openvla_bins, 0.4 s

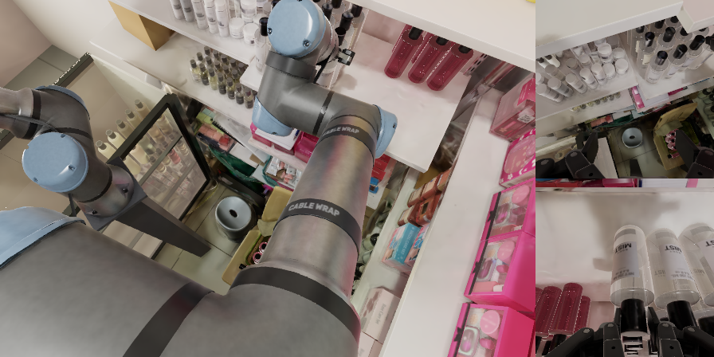R 142 -299 652, 34 -30 89, -87 -46 18, 33. L -211 -374 515, 35 5 94, 65 70 -28, 88. Camera 645, 0 -37 -93

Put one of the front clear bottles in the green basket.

127 129 123 128 128 128 0 128 128 128 128 128 128 255
